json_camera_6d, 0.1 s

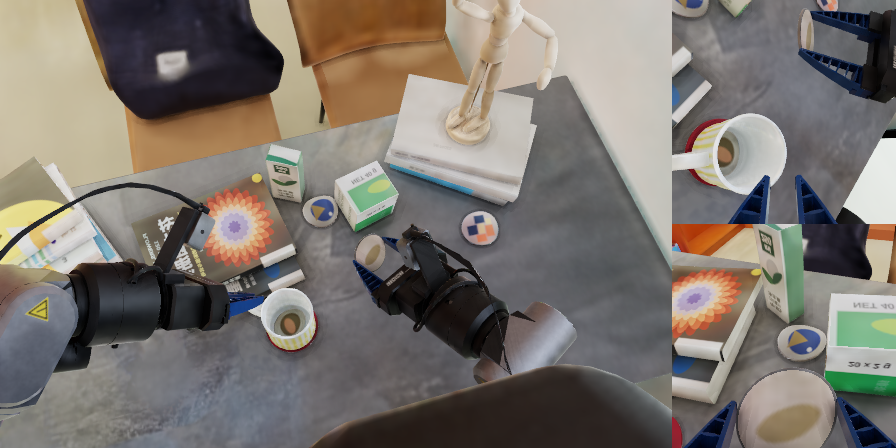R 59 48 841, -61 -41 68, 75 -57 33, 59. L -114 102 722, 68 4 73, 73 12 -68, 15. Camera 902, 0 -39 -92
{"right": {"position": [0.059, 0.048, 0.841], "rotation": [-0.256, -0.713, -0.653, 0.754, -0.570, 0.327], "gripper": 0.059}, "left": {"position": [-0.114, 0.102, 0.722], "rotation": [0.119, -0.991, -0.054, 0.726, 0.124, -0.676], "gripper": 0.015}}

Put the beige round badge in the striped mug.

{"right": {"position": [0.027, 0.087, 0.808], "rotation": [-0.220, -0.614, -0.758, 0.656, -0.668, 0.351], "gripper": 0.045}, "left": {"position": [-0.114, 0.102, 0.722], "rotation": [0.119, -0.991, -0.055, 0.726, 0.125, -0.676], "gripper": 0.016}}
